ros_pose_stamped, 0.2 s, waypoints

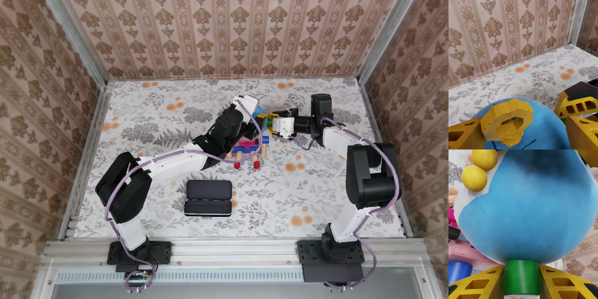R 407 -134 154, 36 86 -37, 71 0 70, 24. L 395 -64 232, 82 -50 -28, -52 -85 0, 59. Camera -154 6 958, 49 2 -87, 0 -100 -3
right_pose: {position: {x: 0.4068, y: -0.1336, z: 0.1544}, orientation: {x: -0.437, y: -0.702, z: -0.555, w: 0.087}}
right_gripper: {position: 0.0235}
left_pose: {position: {x: 0.3953, y: -0.0639, z: 0.2318}, orientation: {x: 0.769, y: -0.218, z: 0.579, w: 0.162}}
left_gripper: {position: 0.0590}

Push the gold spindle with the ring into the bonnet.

right_pose: {position: {x: 0.4063, y: -0.1316, z: 0.1555}, orientation: {x: -0.434, y: -0.703, z: -0.556, w: 0.086}}
right_gripper: {position: 0.0000}
left_pose: {position: {x: 0.4026, y: -0.0554, z: 0.2432}, orientation: {x: 0.783, y: -0.096, z: 0.609, w: 0.076}}
left_gripper: {position: 0.0514}
